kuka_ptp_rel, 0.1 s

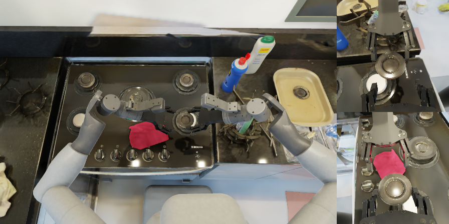R joints 64 53 -65 -104 52 33 46, 411 -12 169, 8 82 -56, 99 -10 -1, 63. L joints -48 50 42 -98 -35 30 -70, 406 56 164, -3 -86 -52, -100 3 0, 72. Camera 119 70 982, 37 0 -93, 1 -100 0

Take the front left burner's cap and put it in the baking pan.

R: PTP_REL {A1 -0.15, A2 3.86, A3 2.38, A4 -2.08, A5 3.60, A6 3.33, A7 -3.02}
R: GRIP(22.0)
L: PTP_REL {A1 1.76, A2 3.09, A3 -1.10, A4 -2.16, A5 -0.72, A6 1.71, A7 1.82}
L: GRIP(31.7)
